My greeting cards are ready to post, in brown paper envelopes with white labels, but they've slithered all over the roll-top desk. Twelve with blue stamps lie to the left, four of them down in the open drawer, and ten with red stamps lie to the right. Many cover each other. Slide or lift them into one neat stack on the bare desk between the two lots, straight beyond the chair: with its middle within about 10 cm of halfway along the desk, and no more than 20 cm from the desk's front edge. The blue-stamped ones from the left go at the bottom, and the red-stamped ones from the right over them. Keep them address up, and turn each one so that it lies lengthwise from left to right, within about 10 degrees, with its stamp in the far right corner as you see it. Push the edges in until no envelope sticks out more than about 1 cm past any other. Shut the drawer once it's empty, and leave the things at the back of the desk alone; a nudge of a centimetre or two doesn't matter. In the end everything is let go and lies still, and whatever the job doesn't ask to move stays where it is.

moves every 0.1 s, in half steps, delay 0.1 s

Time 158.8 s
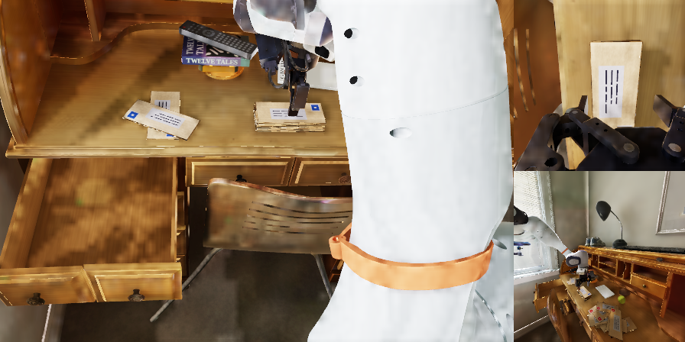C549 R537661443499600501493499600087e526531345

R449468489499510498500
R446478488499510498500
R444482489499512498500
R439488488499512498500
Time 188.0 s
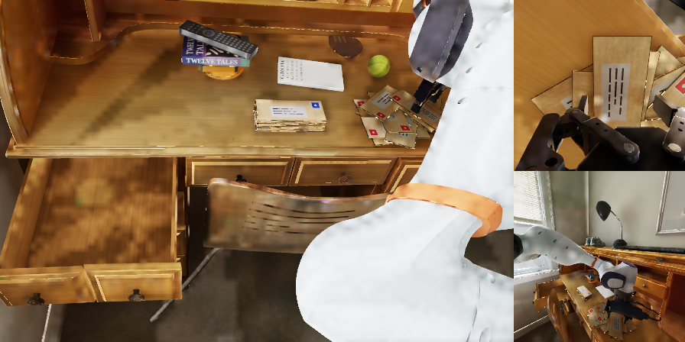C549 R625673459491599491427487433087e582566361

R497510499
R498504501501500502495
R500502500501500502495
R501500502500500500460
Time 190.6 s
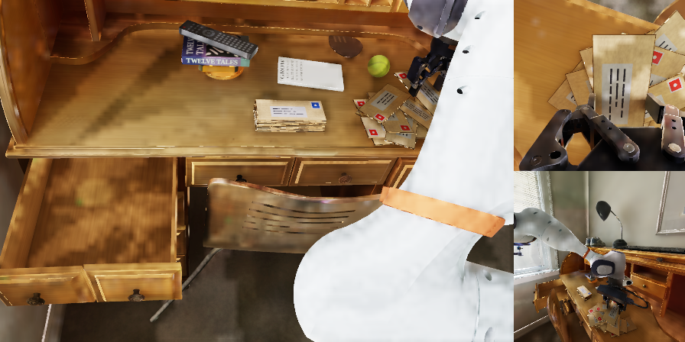C549 R618658458500600499404499472069e572545357

R439504488502536499490
R443500488501538497490
R443502488502538499490
R443502490500538500490
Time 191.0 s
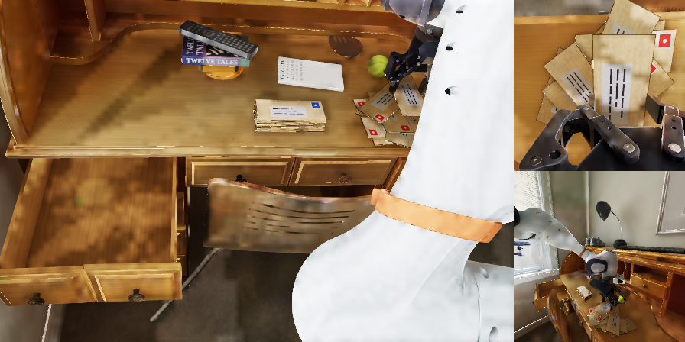C549 R607659456500600499400500496069e565541356

R444500489500538500490
R444500489499538498490
R442502489501538497490
R441502487502538499490
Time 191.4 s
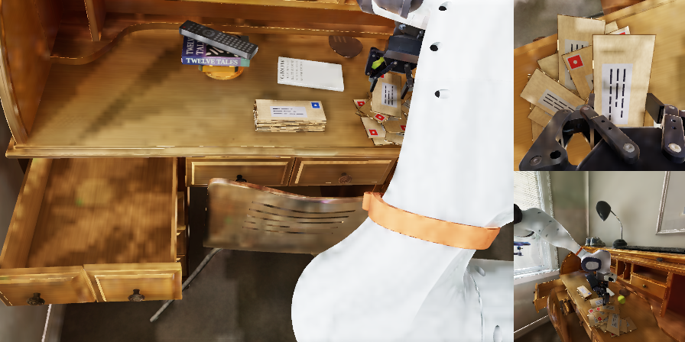C549 R595659454499600499403500525069e558538355

R442502489502538499490
R443500488500538500490
R443502490502538499490
R443502490502538499490
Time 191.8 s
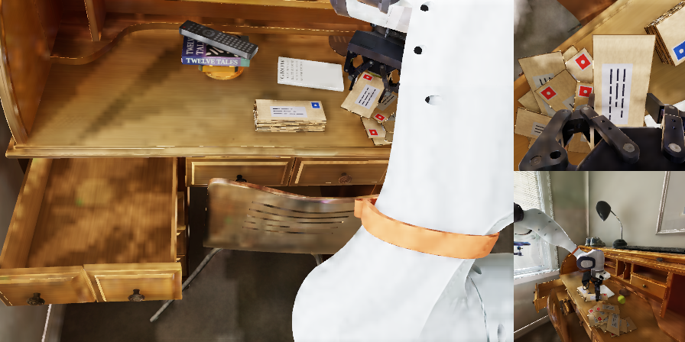C549 R582659451499600499414500552069e551534353

R443500488502538499490
R442500489500538500490
R444500489500538500490
R444502489499538498490
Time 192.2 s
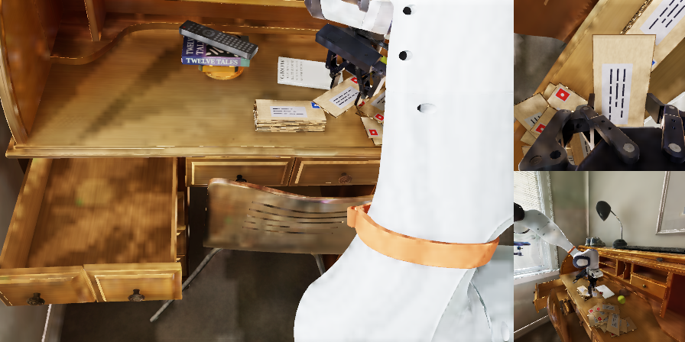C549 R570659449499600499433500574069e544532351

R443504490501538497490
R442504489502538499490
R443506488502538499490
R446506488500538500490
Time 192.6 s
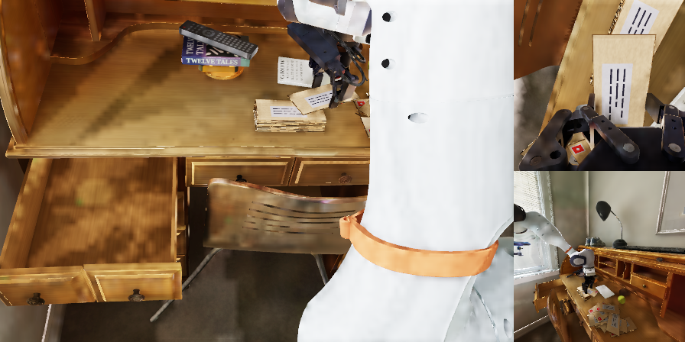C549 R556660446499600499460500592069e536531349

R444510492500538500490
R448512491502534499490
R471510496501522497490
R478512496502514499490
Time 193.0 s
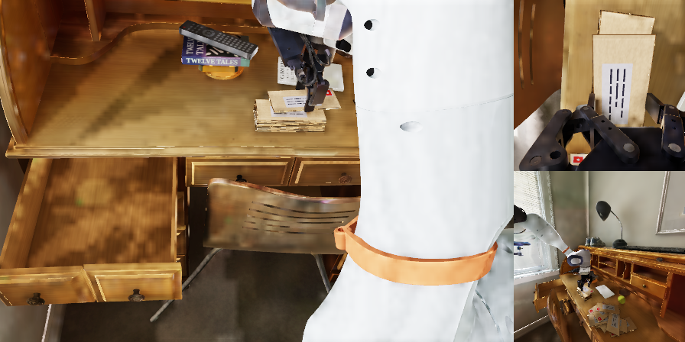C549 R546662444499600499481501598069e532531347

R480512499500512500490
R477514498500512500490
R481512501502508499490
R492512503
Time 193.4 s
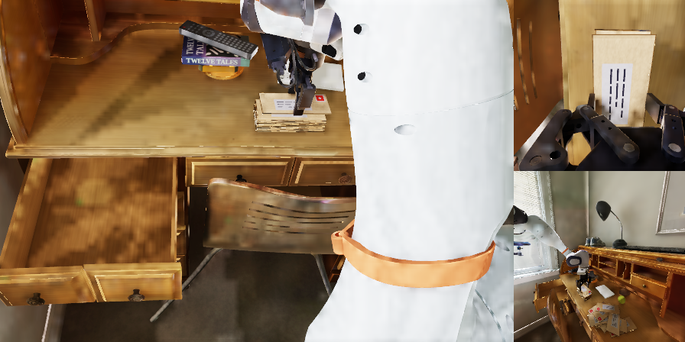C549 R541664443499600499490500599069e529532347

R498514501
R497518499
R494516502
R497514502
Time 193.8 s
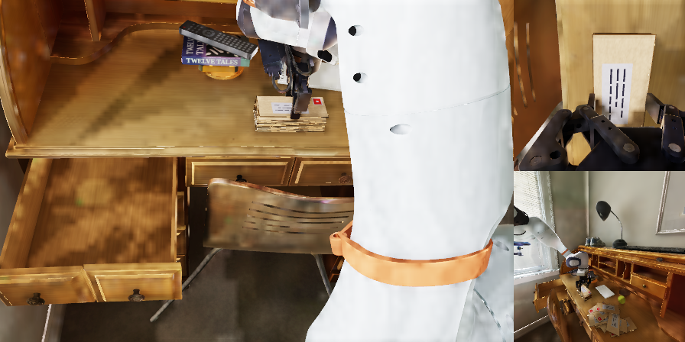C549 R541667443500600500490500600069e528533348

R499512503
R501510504500500500518
R501506504500500500518
R498502504500500500518
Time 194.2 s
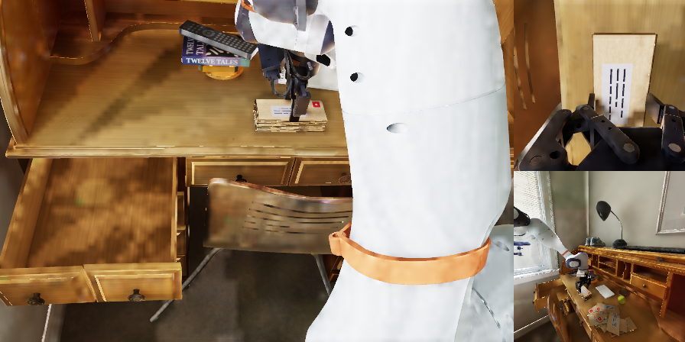C549 R541669443500600500490500600073e528534348

R498500501500500500511
hold
hold
hold
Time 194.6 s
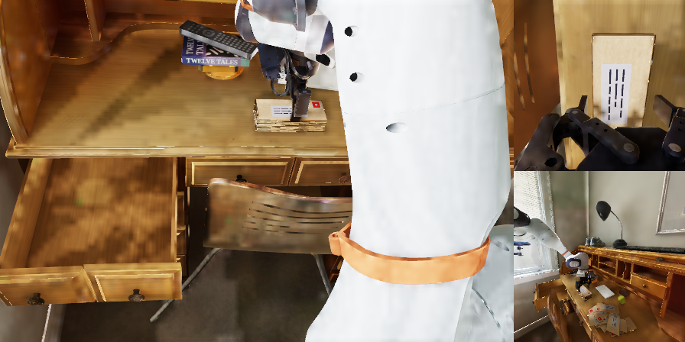C549 R540669443500600500490500599087e528533348

hold
R501482502
R501464502
R514444503498494501500
R527438504498488501500
R546452510497482502500
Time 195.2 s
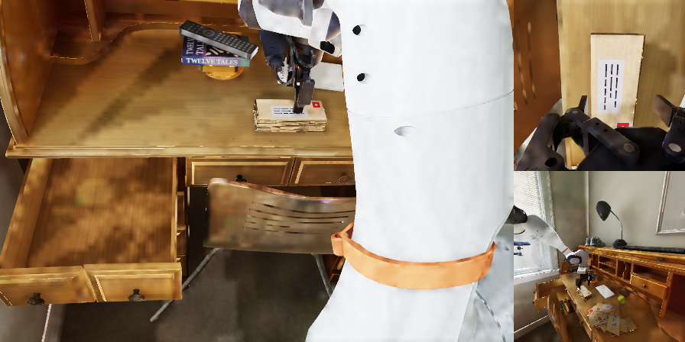C549 R542661444499600500487500599087e529531346

R551464514497480502500
R556476518497480502500
R557480520498480501500
R558488521497480502500
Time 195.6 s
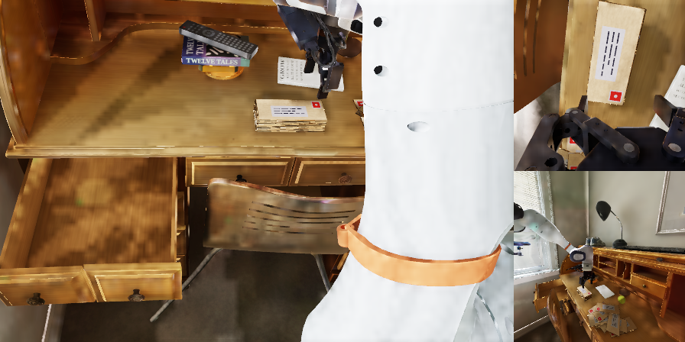C549 R553653447498600498473501596087e535529347

R559492523497480502500
R561494522497480502500
R561494522498480501500
R558494521498482504500
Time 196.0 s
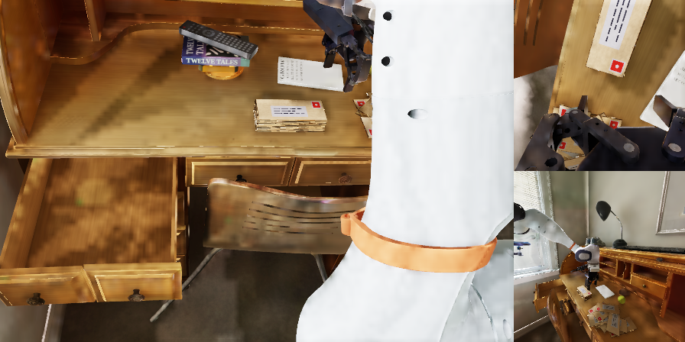C549 R566651452497600496459502591087e541533351

R559494523498482504500
R561494522498480504500
R559494523498480501500
R559494523497480502500
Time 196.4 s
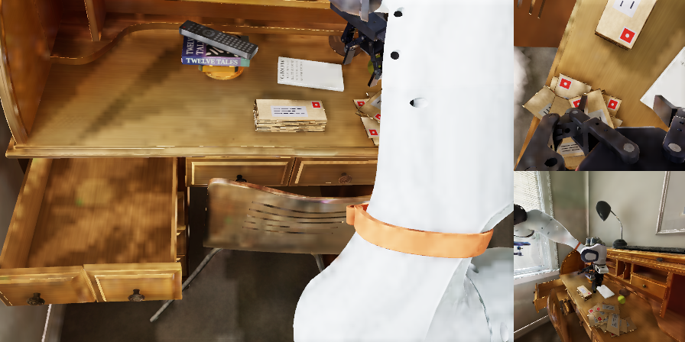C549 R579650456495600494447502585087e548537355

R559494523498480504500
R562494524498480504500
R559494523499480503500
R532496515498490501500
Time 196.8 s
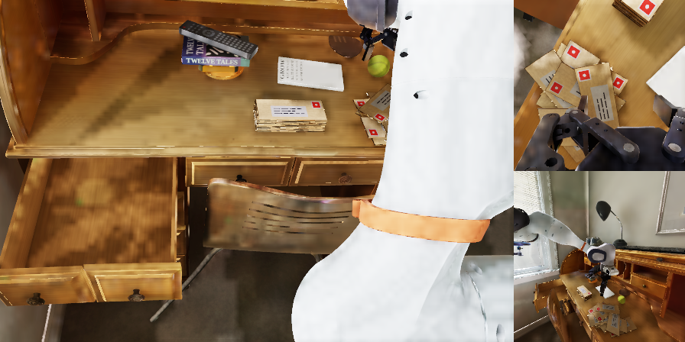C549 R593649462494600492434502575087e556545359

R528498513498492501500
R529496511498488501500
R538496513499488503500
R527498508499492503500
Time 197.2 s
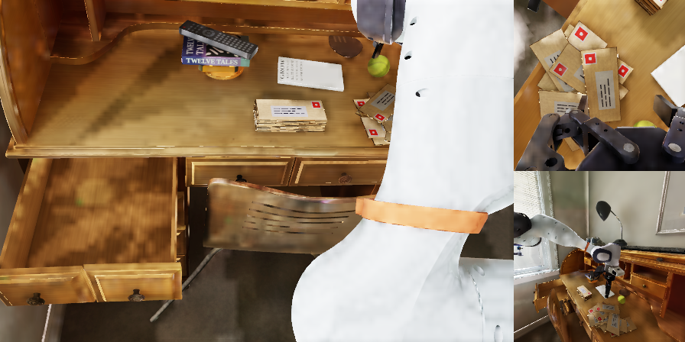C549 R598649464493599491429501571087e560549361

R516496509498494501500
R512496507500494500500
R519498507500494500500
R518498502
